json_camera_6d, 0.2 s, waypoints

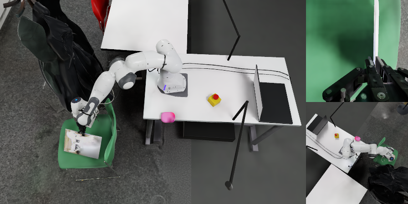R -539 252 1830, -4 78 63, -15 62 -77, 10. Camera 1611, 0 -46 -89
{"arm": {"position": [-0.539, 0.252, 1.830], "rotation": [0.988, 0.126, -0.086, -0.146, 0.619, -0.772], "gripper": 0.010}}

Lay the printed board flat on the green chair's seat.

{"arm": {"position": [-0.537, 0.255, 1.877], "rotation": [0.987, 0.140, -0.080, -0.154, 0.667, -0.729], "gripper": 0.000}}
